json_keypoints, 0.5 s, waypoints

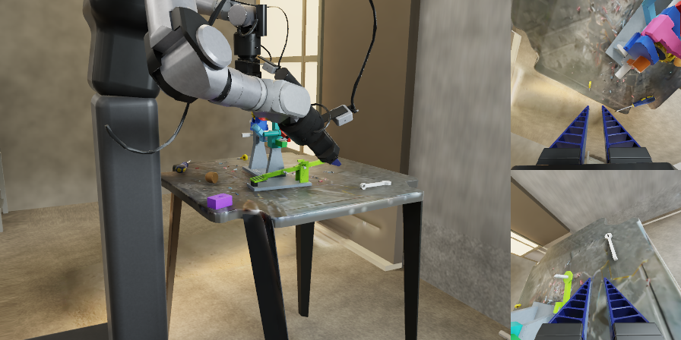R 448 -174 86, 79 33 -52, 4 -87 -49, 25. L 378 264 203, 4 1 -100, -81 -59 -4, 25. Camera -218 -1180 325, 39 90 -22, 92 -40 0
{"right": {"points": [353.3, -213.9, 148.3, 446.8, -154.3, 97.3, 448.8, -193.2, 75.2]}, "left": {"points": [373.1, 262.7, 322.7, 360.0, 250.2, 202.0, 396.3, 276.8, 203.7]}}

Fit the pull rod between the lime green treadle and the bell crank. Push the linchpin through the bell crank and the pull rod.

{"right": {"points": [456.3, -198.3, 136.7, 532.4, -161.0, 48.8, 540.0, -206.0, 48.1]}, "left": {"points": [385.9, 305.2, 183.6, 365.5, 295.5, 63.6, 406.5, 315.4, 63.7]}}
